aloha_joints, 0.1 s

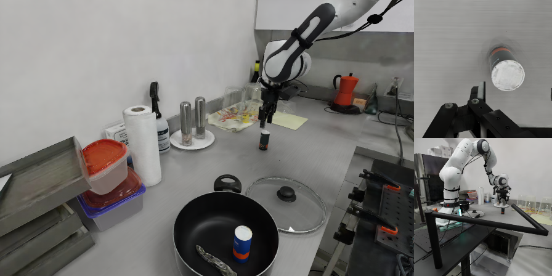R joints -20 35 3 -109 -4 145 -16, 597 -178 127, -2 1 -100, -2 100 1, 69. Camera 246 656 523, 56 -68 -48, -77 -64 1
[-0.342, 0.608, 0.047, -1.910, -0.066, 2.522, -0.271, 0.79]

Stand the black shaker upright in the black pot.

[-0.344, 0.691, 0.040, -1.903, -0.076, 2.612, -0.272, 0.79]
